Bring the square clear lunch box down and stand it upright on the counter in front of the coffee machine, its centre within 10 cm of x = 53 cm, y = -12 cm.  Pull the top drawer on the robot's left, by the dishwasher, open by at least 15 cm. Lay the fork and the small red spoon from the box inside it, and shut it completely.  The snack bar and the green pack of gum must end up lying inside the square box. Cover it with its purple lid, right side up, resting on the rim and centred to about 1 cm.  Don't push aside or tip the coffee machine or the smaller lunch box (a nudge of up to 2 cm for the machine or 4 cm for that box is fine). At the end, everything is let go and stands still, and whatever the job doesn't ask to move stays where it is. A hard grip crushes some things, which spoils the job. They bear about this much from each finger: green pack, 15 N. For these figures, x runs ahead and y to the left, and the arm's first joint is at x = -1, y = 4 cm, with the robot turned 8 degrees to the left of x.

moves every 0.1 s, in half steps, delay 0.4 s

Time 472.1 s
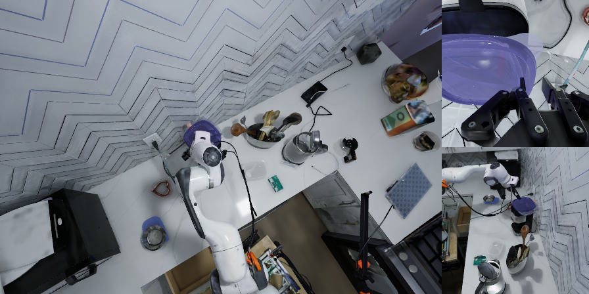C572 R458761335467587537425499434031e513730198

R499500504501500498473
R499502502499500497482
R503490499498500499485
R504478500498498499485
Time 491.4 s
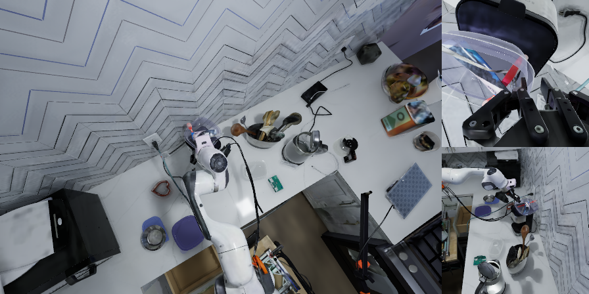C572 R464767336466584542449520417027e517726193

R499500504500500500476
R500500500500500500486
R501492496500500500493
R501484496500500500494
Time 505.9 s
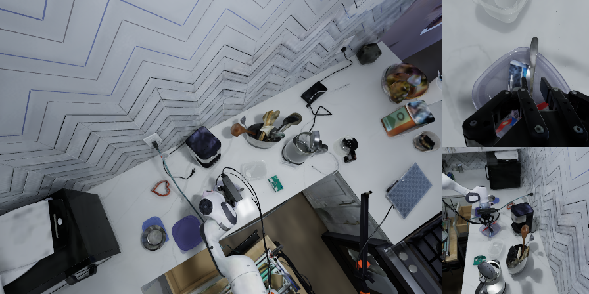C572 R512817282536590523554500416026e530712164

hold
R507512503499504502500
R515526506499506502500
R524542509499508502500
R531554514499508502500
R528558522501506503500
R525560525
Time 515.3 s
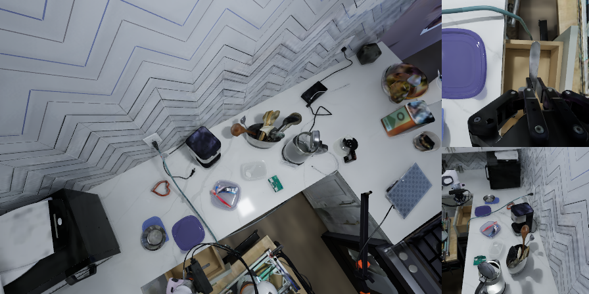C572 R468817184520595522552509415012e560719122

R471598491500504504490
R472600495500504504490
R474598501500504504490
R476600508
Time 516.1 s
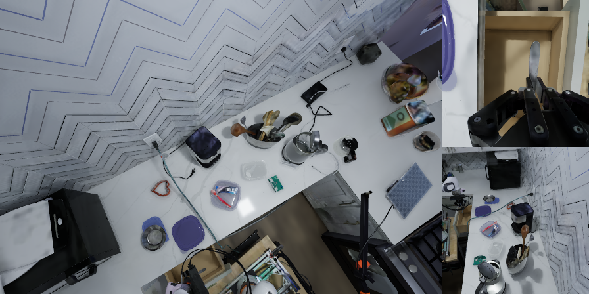C572 R462841176518596522551510415012e546714130

R476588512
R477590510
R474586507
R471566502498502506490
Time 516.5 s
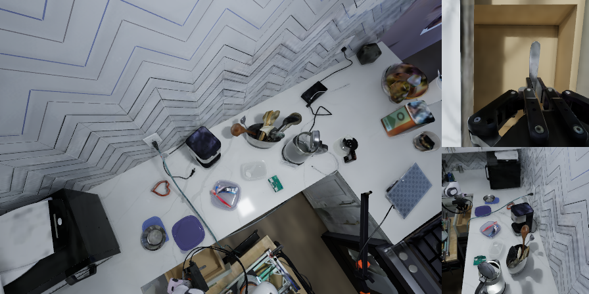C572 R462854178518596523551511415012e534712137

R468560498495502507490
R466552500495502507490
R466548500497502507490
R468544498497502507490
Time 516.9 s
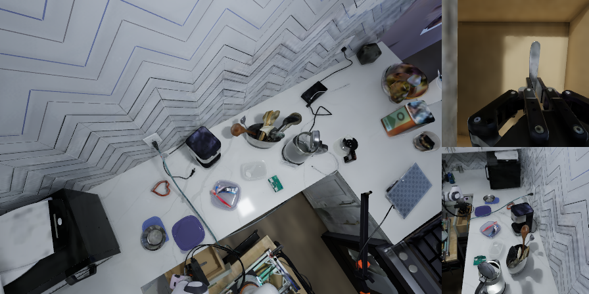C572 R462866180519595525552512415012e522712147

R469540497497502507490
R472534500495502507490
R474530501495504507490
R475528503495504507490
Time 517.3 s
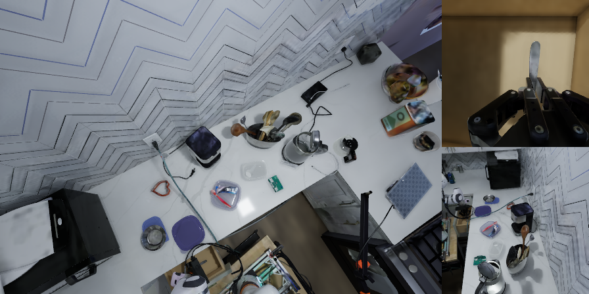C572 R461872180519595525552512415012e515714157

R475528503497502507490
R475528503497502507490
R477522499497502507490
R477516498497502507490
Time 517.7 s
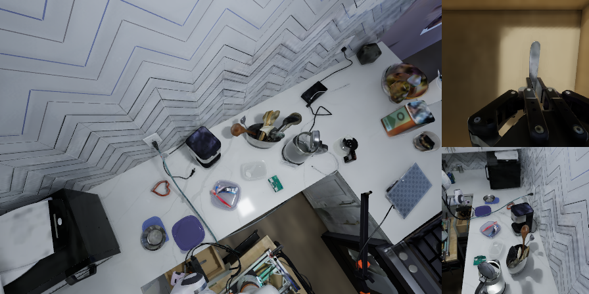C572 R461876180519595524552511415012e511716163

R477510498497502507490
R479508498497502507490
R478506500500500506490
R478506500500500506490
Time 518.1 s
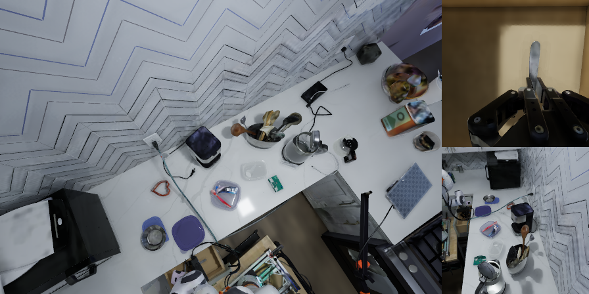C572 R460879181519595524551511415012e509717167

R483506500
R488504498
R494502498
R497500497
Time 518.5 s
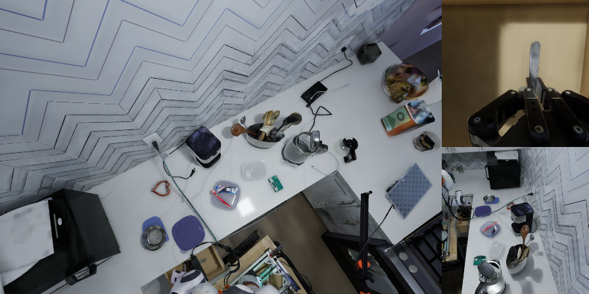C572 R459879181518595524551512415012e508718168

hold
hold
hold
hold
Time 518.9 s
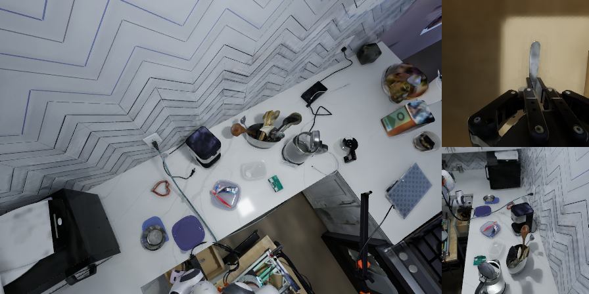C572 R458880181517596523551512415012e508718169

R503498503
hold
hold
hold
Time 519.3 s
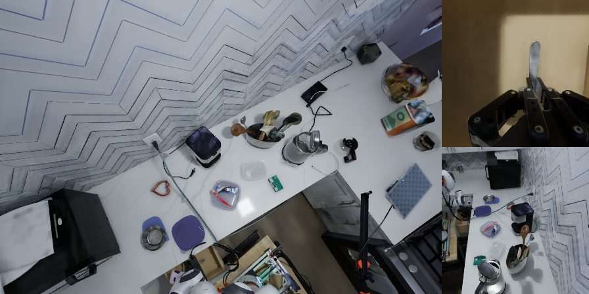C572 R458880180517596523551512415012e507718169

R502498501500500500515
R502496501500500500515
R502496501500500500515
R502496501500500500506
R503480499
R503466497
R507444494
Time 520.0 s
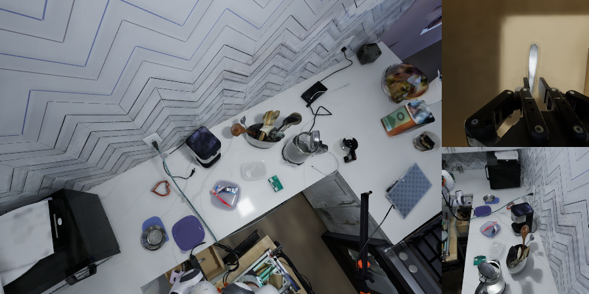C572 R458880180517596523551512415027e508718169

R509428493
R515414495
R520408499
R524390499507496498500
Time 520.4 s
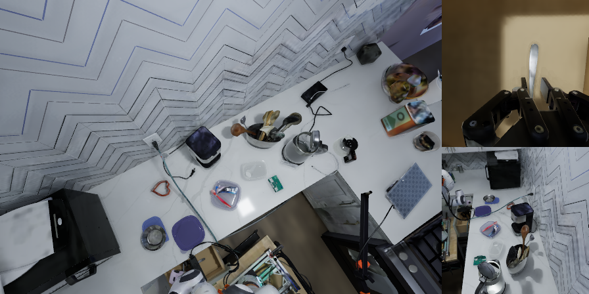C572 R457877180517596522550511414027e510717165

R528374494508496497500
R527358491505498498500
R526348493
R526340499499504502500
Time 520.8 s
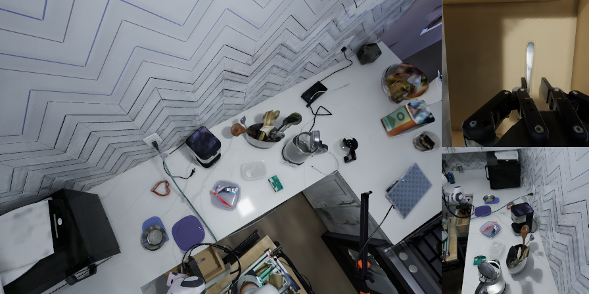C572 R456866179516597520549510413027e521713150

R526336506495510502500
R531340525490518505500
R536350540486526508500
R543392555485528511500
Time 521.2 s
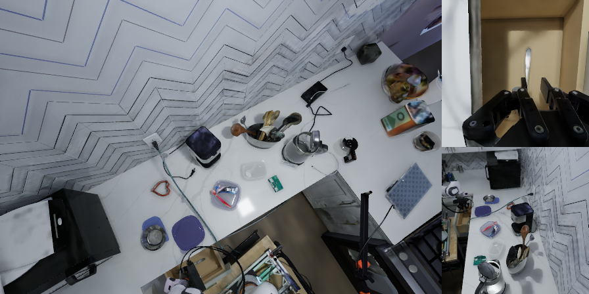C572 R458845178516596523548513413027e539713133

R545434565487530512500
R549466573487530510500
R541486555490522505500
R543498555490522505500
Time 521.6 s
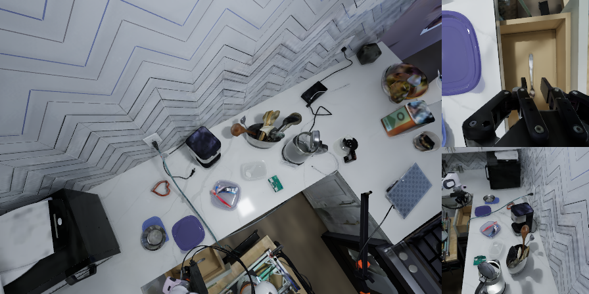C572 R461822185513597519537513408027e555717124

R543500560491522507500
R547500572490526509500
R540502563493520508500
R538502567494522510500
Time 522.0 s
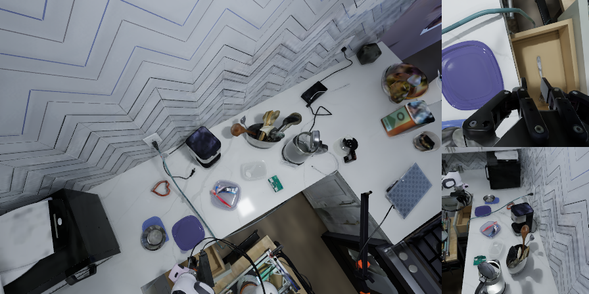C572 R467817195508599515523513403027e558719122

R538502573496522511500
R542502581495526513500
R536504568495520509500
R536506572495520509500
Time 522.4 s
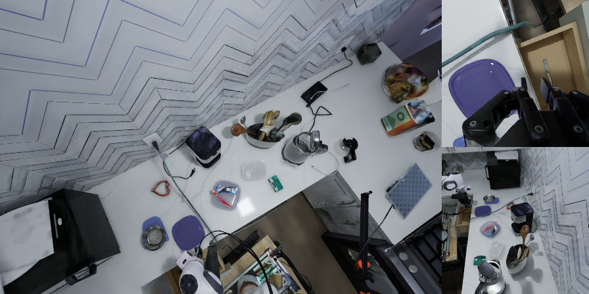C572 R473815205505599511510510401027e557719121

R535506576495522509500
R539504588494526510500
R531504574495520509500
R531502579493522508500
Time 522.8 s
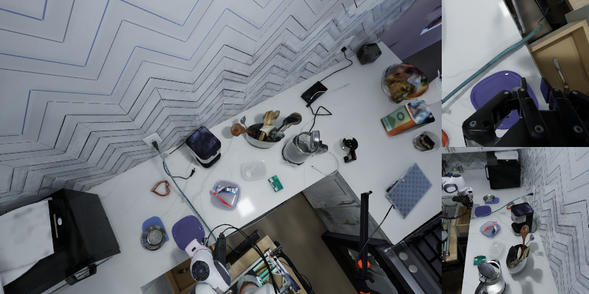C572 R478814215499600510496510401027e556719121

R532502583492522510500
R535500593493526512500
R527504579492522510500
R528506582492522510500
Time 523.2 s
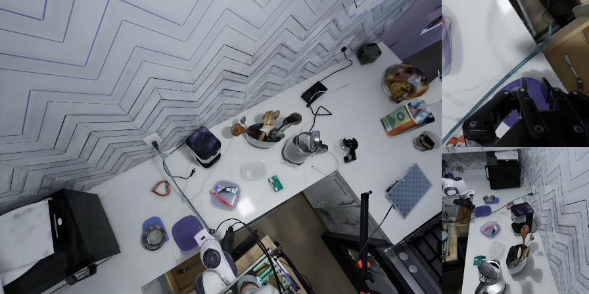C572 R484814225495599509483508402027e554717123

R529508584494524510500
R535510593493528512500
R528512576495522509500
R531516579495522509500
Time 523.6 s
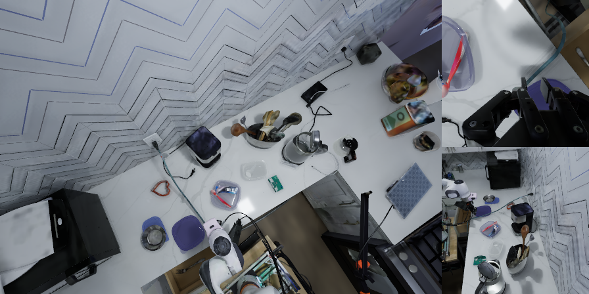C572 R489813236490599509471506405027e551715128

R532520583496524509500
R537520587498528510500
R532520573497524507500
R528522565498522506500
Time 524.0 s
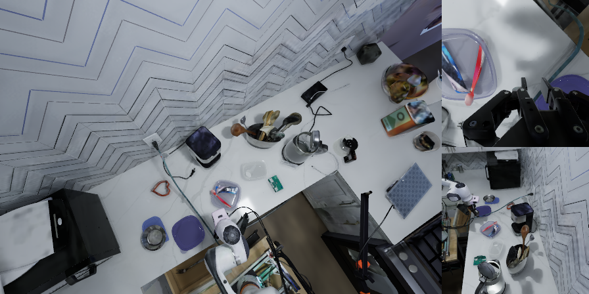C572 R495812246485598511459504409027e548713133

R523522556498518506500
R520522553498518506500
R520522547497516503500
R518520541497514503500
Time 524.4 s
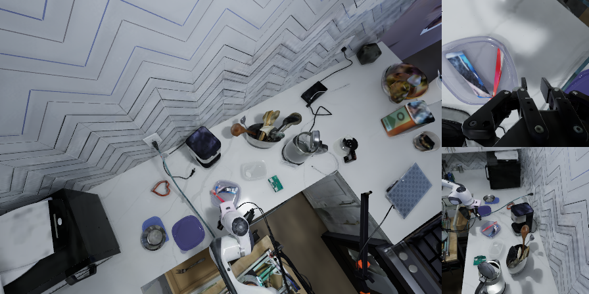C572 R500814256482597514448502415027e546712139

R513520537497514503500
R513518533497512503500
R512518530497512501500
R512518530497510501500
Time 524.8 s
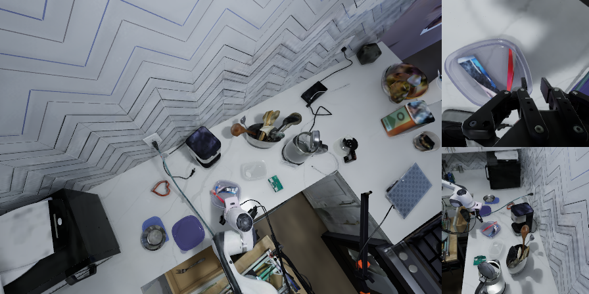C572 R503815261480597516442502418027e544712142

R512518530497510501500
R509516525497508501500
R507516520496506500500
R505514515496504500500
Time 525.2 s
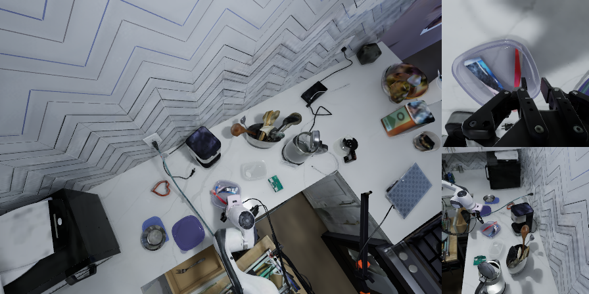C572 R504816264480596517439501421027e544711144

R503514514
R504514512
R504514512
R505512510
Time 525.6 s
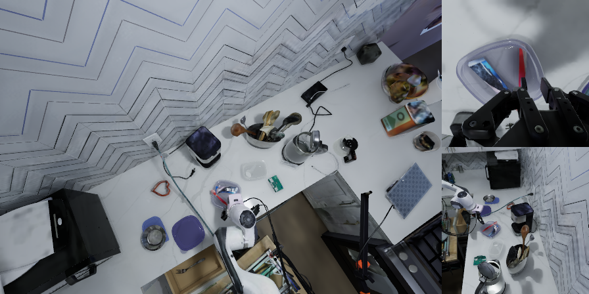C572 R505816266480596518437501422027e543711146

R503508510
R500504504
hold
R499498497
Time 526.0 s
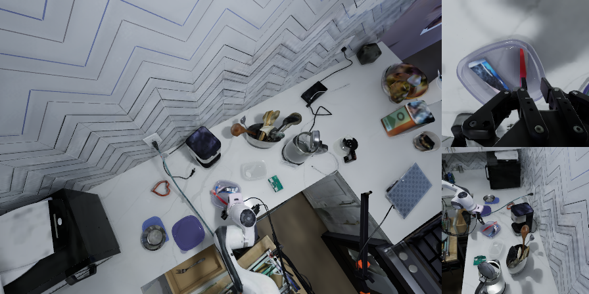C572 R505817267480596517436500423027e542711147

R498498495
R498498495
R500498496
R500498494
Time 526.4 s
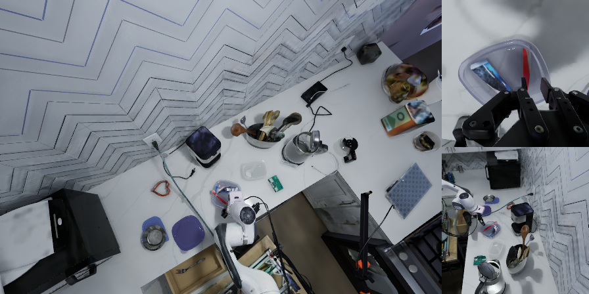C572 R505818268480597517436500423027e541711149

R500498494
R500498494
R500498494
R500498494
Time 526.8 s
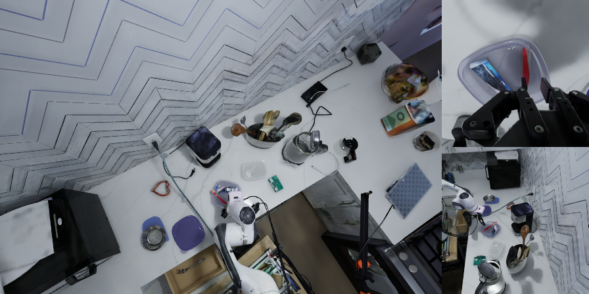C572 R505818268480597517436500423027e541711149

R500498494
R500498494
R501500496
hold
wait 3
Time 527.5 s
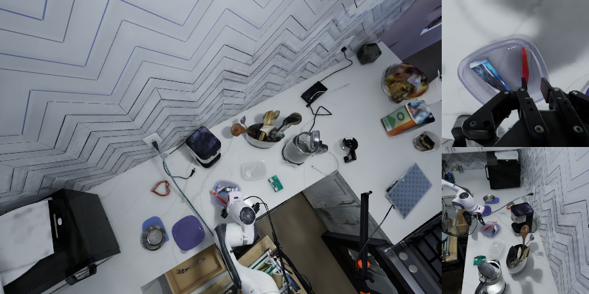C572 R505817268480597516436500423027e541711148

hold
hold
hold
R499512504
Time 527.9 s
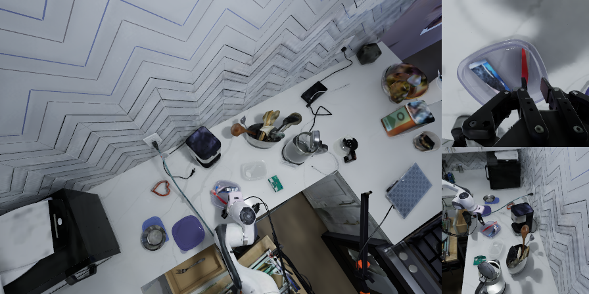C572 R505818267480597516436500423027e541711149

R497524507500496500500
R494548515500492500500
R491568524502488501500
R490574531503490499500
R490572531503492499500
R487562529
R487554527
R489548523
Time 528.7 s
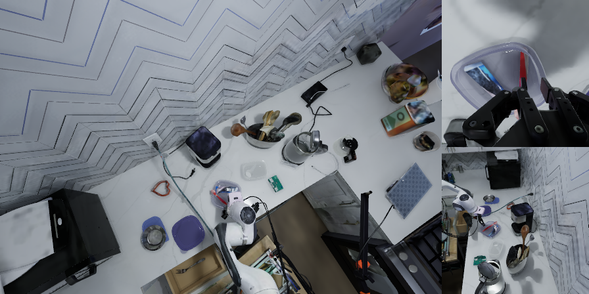C572 R505824267478597515440499420027e540711152

R491540522
R492528520
R495518519
R495510517
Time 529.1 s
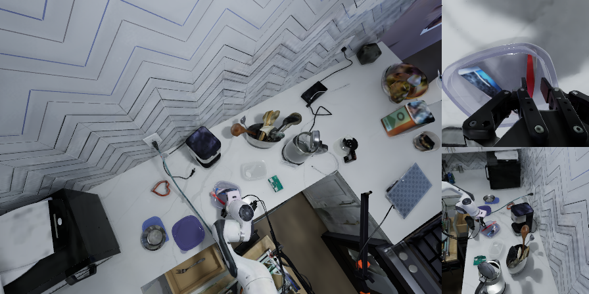C572 R503831269478597514442498419027e537711158

R495506517
R495506517
R495506517
R496508516503500499473
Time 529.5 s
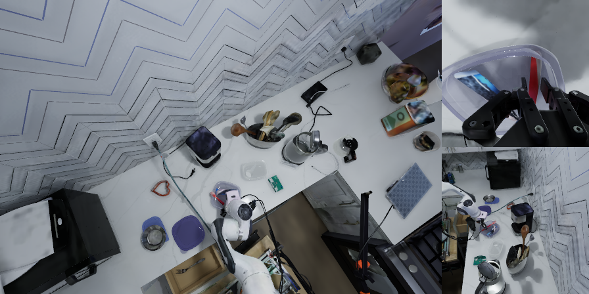C572 R503834269478597514442498419027e536711160

R498508512501500498473
R498506510501500498477
R500502506500500500486
R497498503497496497486
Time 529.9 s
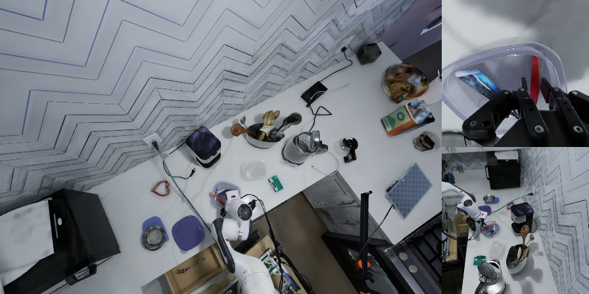C572 R503834270478596515442499419023e536711161

R496494500496492494486
R490484498492482486490
R487472495488472480490
R486464492485468473490
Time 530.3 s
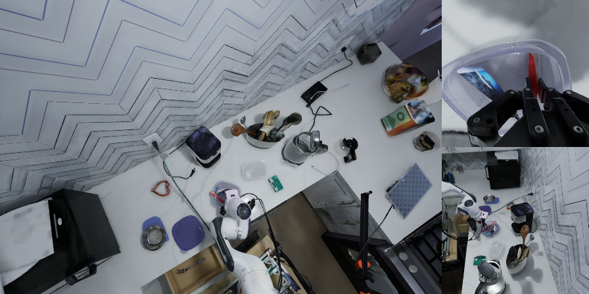C572 R502835272479596515442500418014e535712162

R486458492485466468490
R488454491483466466490
R491452490484466464490
R496438483488466465490
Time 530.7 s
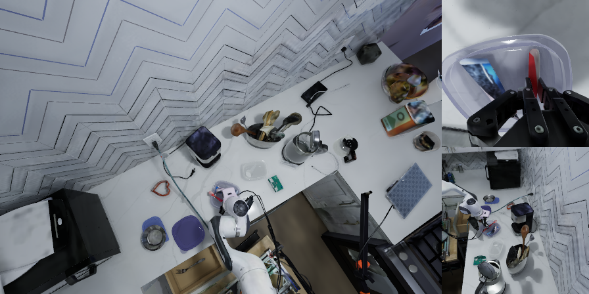C572 R500832272484598511452501412014e534712164

R501424477491464469490
R504410467494460472490
R509400461496456473490
R514420465497468480490
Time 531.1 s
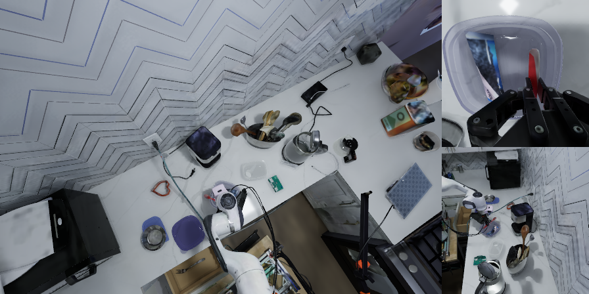C572 R497826271497600502471502404014e533712164

R517444472499482487490
R521468480499492491490
R523482485499498491490
R523486485499500491490
